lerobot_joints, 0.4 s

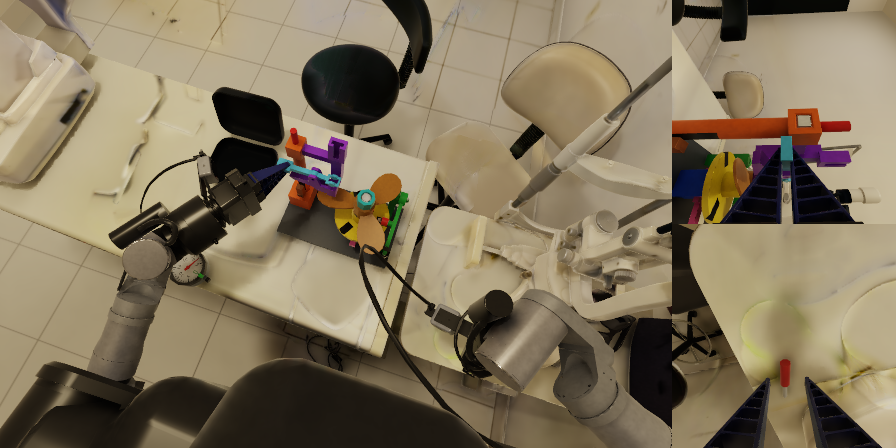R joints -32 -65 36 -133 -61 102 -103, 247 -273 43, 0 -8 -100, 97 -24 2, 37. L joints 8 23 11 -121 93 36 63, 437 190 209, 86 -51 -1, 0 -2 100, 10. Camera 163 0 786, 32 10 -94, 31 -95 0
{"right_j1.pos": -32.2, "right_j2.pos": -65.0, "right_j3.pos": 36.0, "right_j4.pos": -133.2, "right_j5.pos": -60.6, "right_j6.pos": 102.5, "right_j7.pos": -102.9, "right_grip.pos": 35, "left_j1.pos": 8.2, "left_j2.pos": 22.6, "left_j3.pos": 11.1, "left_j4.pos": -120.5, "left_j5.pos": 92.7, "left_j6.pos": 35.8, "left_j7.pos": 63.3, "left_grip.pos": 10}

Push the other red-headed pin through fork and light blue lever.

{"right_j1.pos": -34.8, "right_j2.pos": -66.9, "right_j3.pos": 39.3, "right_j4.pos": -132.1, "right_j5.pos": -62.2, "right_j6.pos": 102.5, "right_j7.pos": -103.6, "right_grip.pos": 35, "left_j1.pos": 8.2, "left_j2.pos": 22.6, "left_j3.pos": 11.1, "left_j4.pos": -120.5, "left_j5.pos": 92.7, "left_j6.pos": 35.8, "left_j7.pos": 63.3, "left_grip.pos": 0}
